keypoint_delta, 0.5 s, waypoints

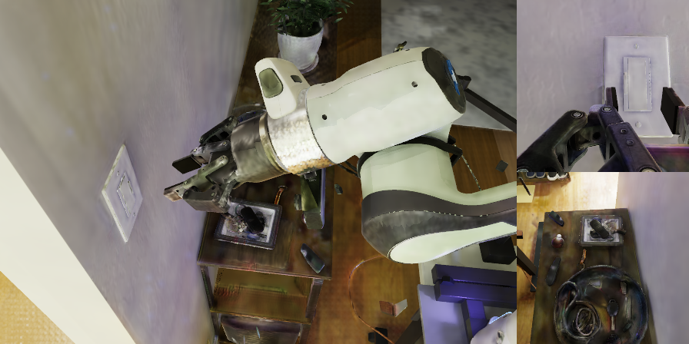R -104 454 352, -81 57 10, -12 0 -99, 41. Camera 1046, 0 78 63, 100 0 0

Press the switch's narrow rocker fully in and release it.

R460528508496502459506502541
